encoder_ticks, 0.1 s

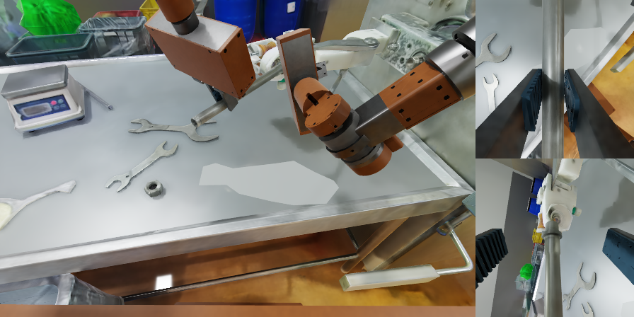R joints 47 101 -38 -115 -125 -78 31, 537 -116 337, 96 -7 -29, -29 -31 -90, 88. L joints -86 110 75 -102 -36 -49 -141, 446 24 324, 31 -27 -91, -66 -76 0, 19. Torso joints 98. Base. Camera 60 -1 567, 68 0 -73, 0 -100 0
2582,3192,1617,736,622,1162,2399,88,1074,3301,2905,891,1640,1486,449,19,98,0,0,2048

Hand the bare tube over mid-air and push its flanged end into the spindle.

2577,3203,1624,738,615,1150,2399,88,1074,3301,2905,891,1640,1486,449,0,98,0,0,2048
